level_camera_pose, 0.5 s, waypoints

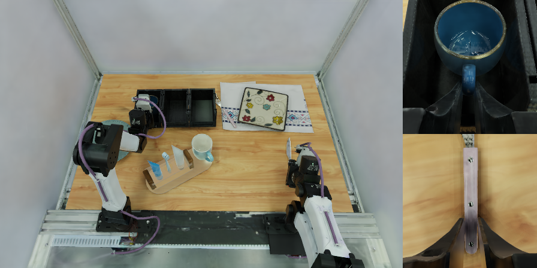R 347 934 342, 10 76 64, 99 1 -17, 14. L -248 904 624, 0 37 93, 100 0 -1, 13. Camera 952, -1 86 50, 100 1 0
R587734335510576564599501483014 L438726406500537593600500499013

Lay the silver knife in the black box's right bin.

R587734335510577563599501484000 L438727406500538593600501500030
